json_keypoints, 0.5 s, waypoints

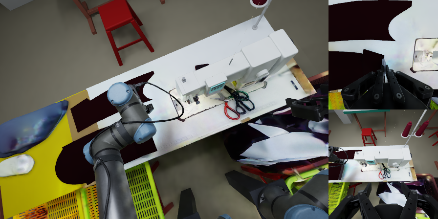R 369 -267 430, 47 0 -88, -1 -100 -1, 88. L 577 188 104, 0 0 -100, -1 -100 0, 9. Camera 357 61 880, 26 3 -97, -37 -92 -13
{"right": {"points": [312.8, -266.7, 535.7, 370.0, -212.8, 430.3, 368.8, -320.4, 429.5]}, "left": {"points": [577.5, 188.1, 223.8, 577.3, 173.6, 103.8, 577.5, 202.4, 103.8]}}

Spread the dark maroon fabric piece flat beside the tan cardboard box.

{"left": {"points": [577.8, 153.1, 154.1, 577.1, 142.9, 34.1, 577.3, 162.9, 34.1]}}
